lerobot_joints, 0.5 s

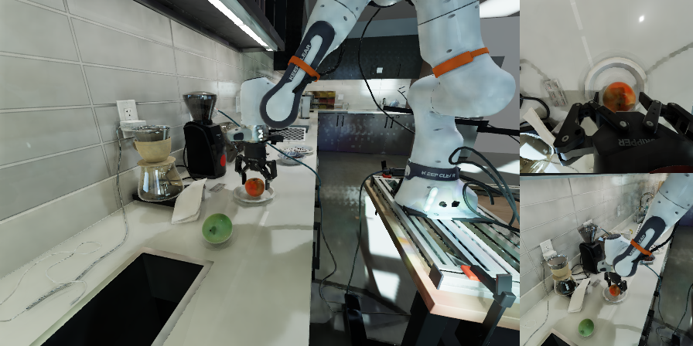R joints 16 22 -9 -130 8 152 -74, 532 55 35, 0 -1 -100, -96 27 0, 88. Camera 358 720 340, 22 -91 -35, -97 -23 0
{"j1.pos": 16.2, "j2.pos": 21.9, "j3.pos": -9.3, "j4.pos": -130.0, "j5.pos": 7.5, "j6.pos": 151.5, "j7.pos": -74.0, "grip.pos": 100}

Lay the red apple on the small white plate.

{"j1.pos": 16.1, "j2.pos": 21.8, "j3.pos": -9.2, "j4.pos": -129.7, "j5.pos": 7.7, "j6.pos": 151.0, "j7.pos": -74.3, "grip.pos": 100}
